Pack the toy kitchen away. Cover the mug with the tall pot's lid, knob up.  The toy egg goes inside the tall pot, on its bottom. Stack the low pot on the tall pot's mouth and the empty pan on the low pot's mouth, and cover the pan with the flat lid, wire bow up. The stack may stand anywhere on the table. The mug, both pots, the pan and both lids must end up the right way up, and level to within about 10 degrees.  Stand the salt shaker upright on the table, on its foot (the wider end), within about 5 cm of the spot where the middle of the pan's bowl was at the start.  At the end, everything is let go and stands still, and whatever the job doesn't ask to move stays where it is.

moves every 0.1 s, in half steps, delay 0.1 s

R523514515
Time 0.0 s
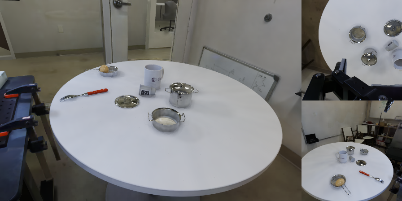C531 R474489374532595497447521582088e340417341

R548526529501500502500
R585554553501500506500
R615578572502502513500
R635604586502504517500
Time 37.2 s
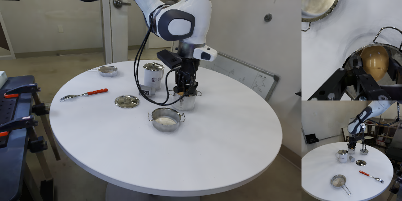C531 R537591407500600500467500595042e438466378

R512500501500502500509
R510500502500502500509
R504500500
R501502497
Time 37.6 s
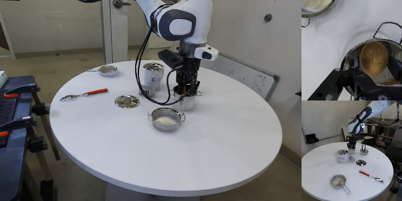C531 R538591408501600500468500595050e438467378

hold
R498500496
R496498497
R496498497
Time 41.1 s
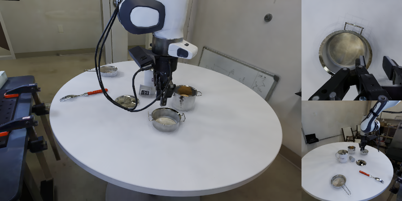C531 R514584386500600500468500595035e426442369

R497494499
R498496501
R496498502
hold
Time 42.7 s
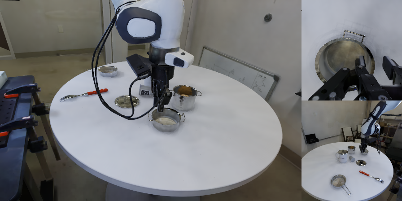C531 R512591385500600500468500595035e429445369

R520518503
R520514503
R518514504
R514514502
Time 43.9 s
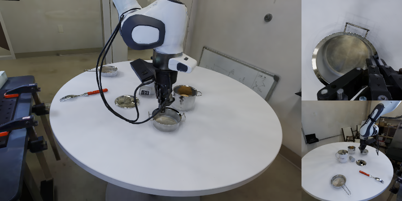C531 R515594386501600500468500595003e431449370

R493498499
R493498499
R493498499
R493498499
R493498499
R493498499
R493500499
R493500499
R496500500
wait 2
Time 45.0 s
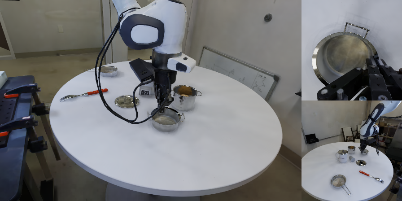C531 R514593385500600500468500595004e431448370

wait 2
R492472497
R483444497
R496400511
R515364526
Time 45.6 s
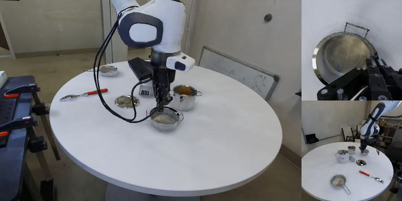C531 R513590385500600500468500595004e429445369

R547350557
R570352581
R591380604
R607408618
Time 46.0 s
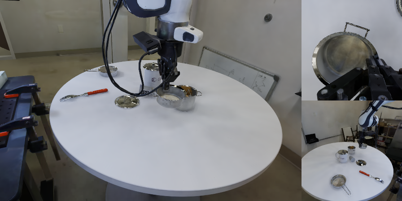C531 R520569396500600502466498594004e424440371

R609448618494504501497
R613480613494504501497
R603520589493506499497
R592544568493506499497
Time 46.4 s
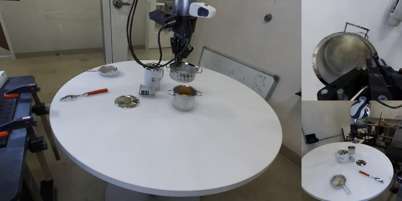C531 R531560414500600503466497594004e427446376

R570564536491506500497
R551570517493504499497
R538550505493504499497
R531526500492504497497
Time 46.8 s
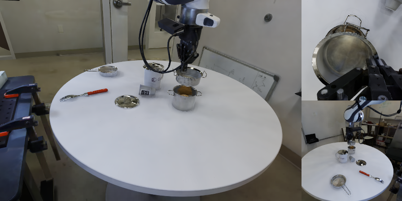C531 R536570419498600503466497594004e433456380

R529506499494504496497
R526496498494504496497
R522494495494504496497
R520496495494504496497
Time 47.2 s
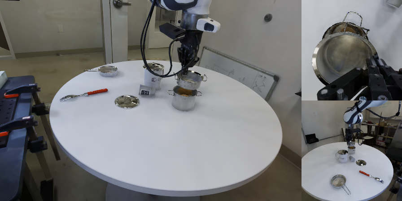C531 R538570419499600502466498594004e434459380

R516500496495504498497
R510502497
R506502499
hold
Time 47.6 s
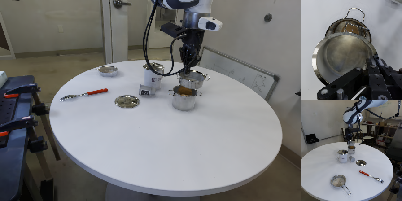C531 R539570419500600500468500595004e434460380

hold
hold
hold
hold
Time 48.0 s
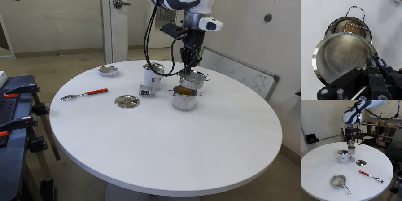C531 R540570419500600500468500595004e435460381

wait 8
R479508495497500499497
R462516492495500498497
R465526493
R474532497
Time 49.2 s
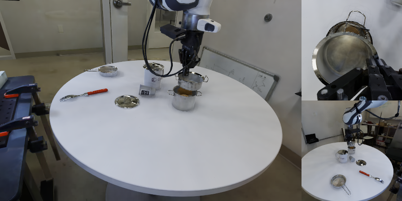C531 R537573418499600498468502595004e434460381

R487524497
R496514497
R503504496
R506500499502500495497
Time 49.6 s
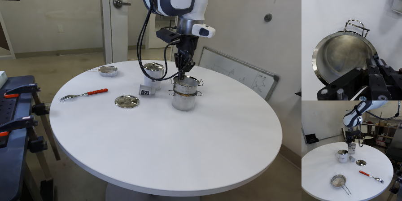C531 R534576418498600497468503595004e434459382

R504498500502500495497
hold
hold
hold
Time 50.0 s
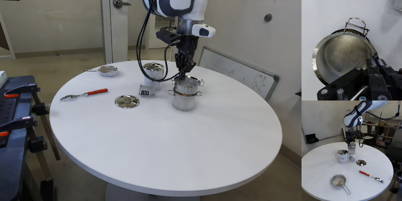C531 R535576418501600497468503595004e433459382

R498506501
R499514503
R501514502
R502512504
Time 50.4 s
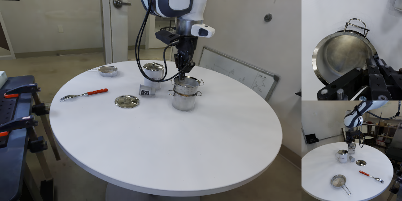C531 R535576417501600497468503595004e433458382

R504508504
R504508504
R504506504502500499527
R504506504502500499527
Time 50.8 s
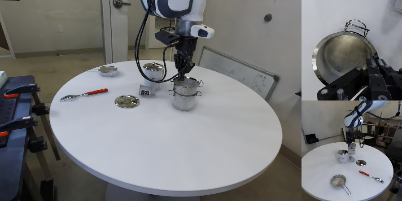C531 R535577417501600497468503595006e433458382

R504506504500500500524
R502506504500500500515
R502506504500500500507
R504504503
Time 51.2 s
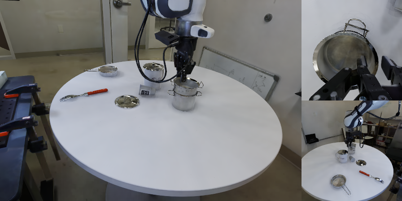C531 R535577418501600497468503595030e433458382

R504502500
R504502500
R504500500
R504500500
R504500500
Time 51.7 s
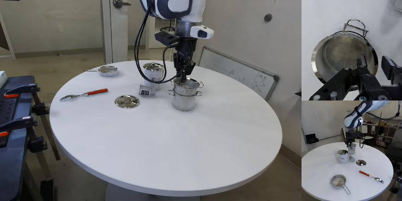C531 R535577418501600497468503595031e433459382

hold
hold
hold
hold
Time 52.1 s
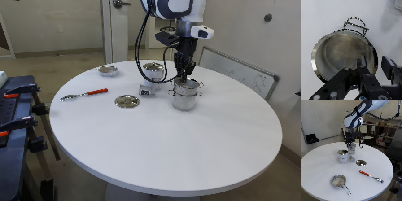C531 R535577418502600497468503595031e433458382

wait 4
R489472496
R481448494
R481420494
R477398494
R452404511
R429420527499500507500
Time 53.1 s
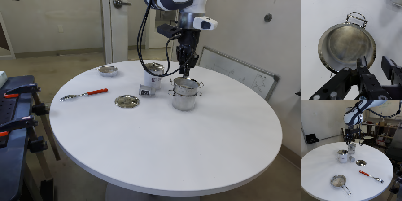C531 R537567419504600498468503595031e431454381

R386446562499500507500
R355468589499500507500
R331484604498500505500
R321492606
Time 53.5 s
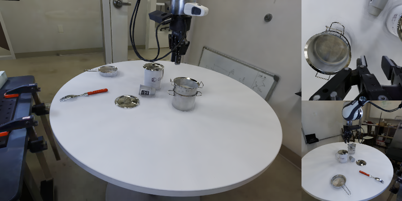C531 R523561432501600499468501595031e424447384

R321498602
R323502594
R327506588
R330510586
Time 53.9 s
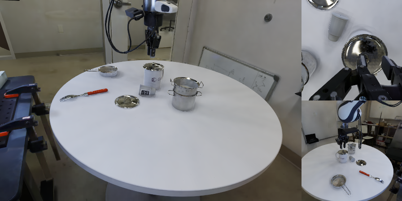C531 R498563452500600499467501595031e415440390

R335514586
R338518587502502499500
R342524587
R347528587
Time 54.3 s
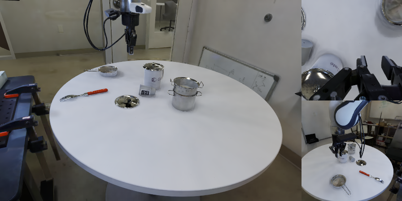C531 R474568469499600499467501595031e407438395

R355536582
R365546579
R397558561
R424568545
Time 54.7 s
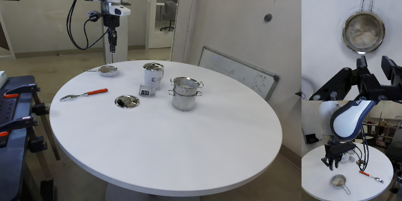C531 R452573483500600499467501594031e402439402

R462574522
R489574505
R504552500
R511530499
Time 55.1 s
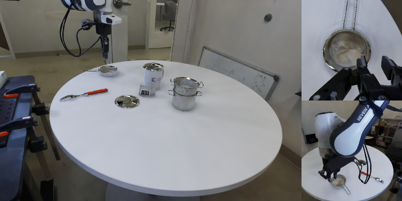C531 R446584486499600499468501595031e401443407

R511510499
R511498499
R510496497
R507496496
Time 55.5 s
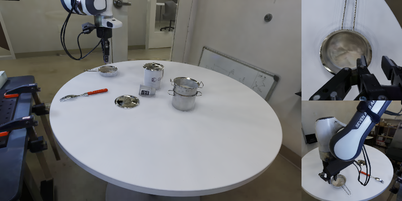C531 R447585486500600499468500595031e402445408

R502498495
R498498496
R496498497
R495500498
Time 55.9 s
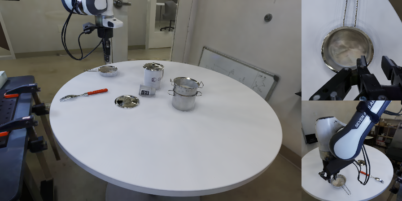C531 R448585486500600499468501595031e402445408

R496498497
R496498497
R498498496
R500498496
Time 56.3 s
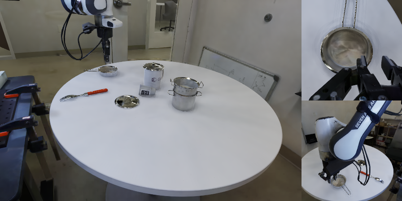C531 R447586486500600499468501595031e402445408

R498498496
R498498496
R498498496
hold
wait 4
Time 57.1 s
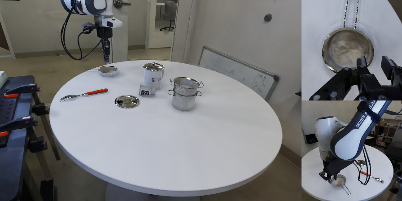C531 R447585486501600499468501595031e402445408

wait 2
R496518502
R495536503
R495548503
R496558504
R499556507
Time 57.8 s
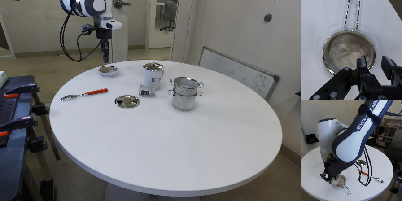C531 R446589485500600499468501595031e402446409

R503550510
R504536512
R507524514
R508516516
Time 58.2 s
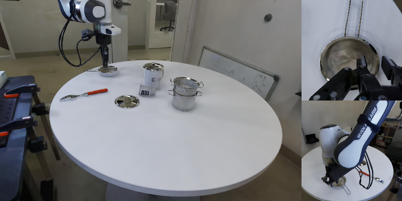C531 R445593484500600499468501595031e403448410

R508514516
R507514514
R507514514
R506514512500500500469
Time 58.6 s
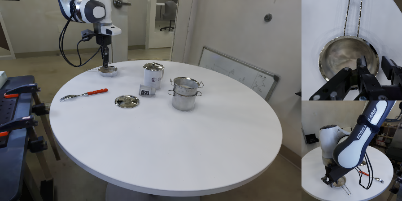C531 R446594485500600499468501595031e403449411

R505514509500500500469
R503510505500500500473
R501504502500500500483
R500498500500500500492
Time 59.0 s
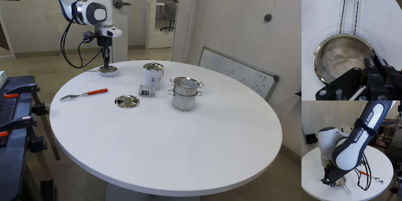C531 R447596486500600500468500595004e404451411

hold
R498498496
R498498496
R498498496
R498498496
R498498496
R498498496
R498498496
R498498496
R498498496
R498498496
R498498496
R492466488
R488432481
R510384470500496500497
R529346461498494501497
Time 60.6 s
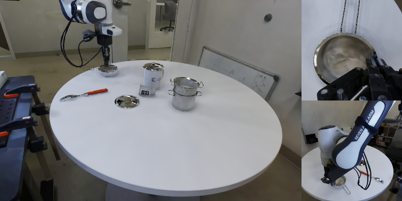C531 R447591486501600500468500595004e403447409

R570334440498488501497
R601340420499484503497
R623370397499480503497
R632398384500480504497
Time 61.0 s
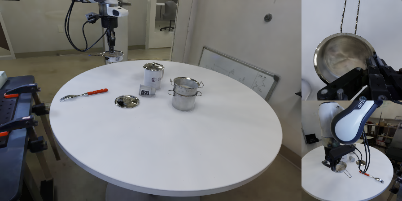C531 R461568477502600499464501593004e402437399

R633424381500478504497
R633440386501478506497
R635452391503478505497
R639456398503478505497
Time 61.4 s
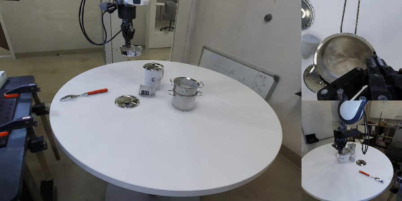C531 R483558457502600498456503590004e406433388

R644464400503476505497
R648470403504476504497
R653484405504476504497
R659498406504478504497
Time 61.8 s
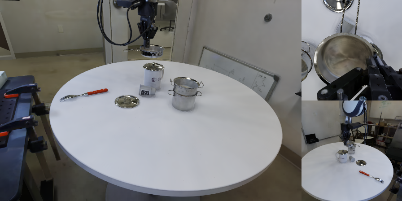C531 R504552438502600498448503585004e413434382

R657512412504478504497
R655522417504478504497
R636534436504482504497
R617542452504484504497
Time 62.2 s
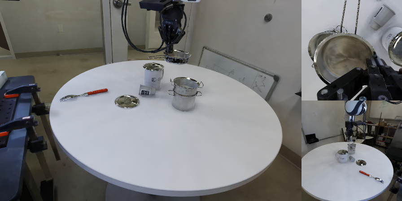C531 R525553421502600497442503581004e422441378

R580554480504488504497
R550562502506490504497
R528548515506494504497
R518528518506494504497
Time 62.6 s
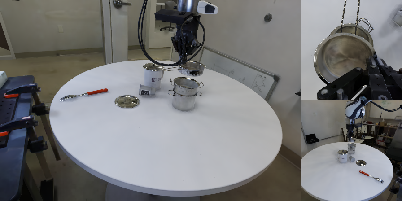C531 R533562416500600497439503579004e429449378

R518508518507494501497
R517498516507494501497
R514496515507496501497
R512498514507496501497
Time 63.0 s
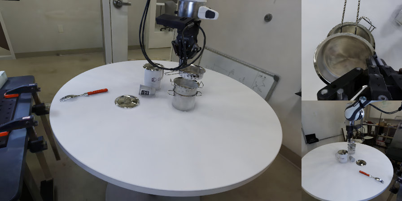C531 R535562417501600498439502579004e431452378

R508502512505496502497
R505504506
R502504504
hold
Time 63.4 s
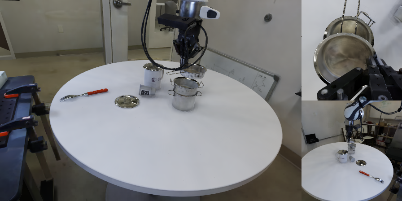C531 R536563419500600500437500578004e431453378

hold
hold
hold
hold
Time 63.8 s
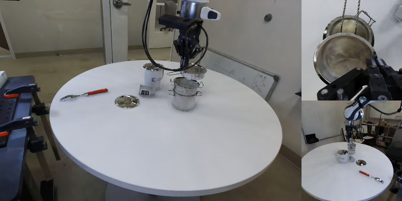C531 R536563419500600500437500578004e432453378

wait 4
R486502489
R473506482496500497497
R467514479
R467520479496500493497
R478522482495500491497
R486524485495500491497
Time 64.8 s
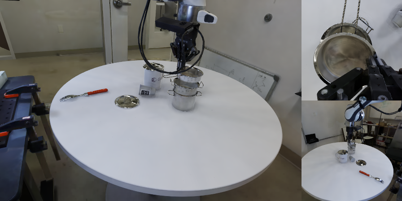C531 R532566417499600500437499578004e431452378

R491514487496500493497
R496506488496500493497
R502498490495500491497
R504496491495500491497
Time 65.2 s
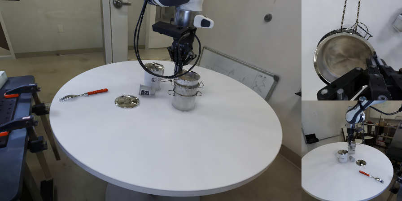C531 R531569417498600500437499578004e431451378

R504496491495500491497
R503496492496500493497
R500496491496502493497
R497496495
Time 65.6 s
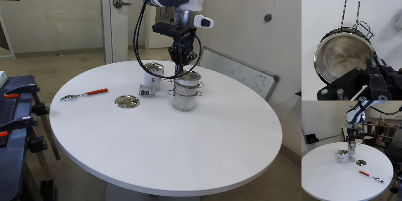C531 R531569416501600499437501577004e430451378

R496506497
R497516499
R500516500
R502512499
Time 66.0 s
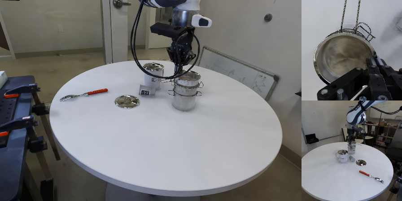C531 R530569416503600498437503578004e430450378

R504508500
R505506502
R505506502501500502527
R505504502501500502527
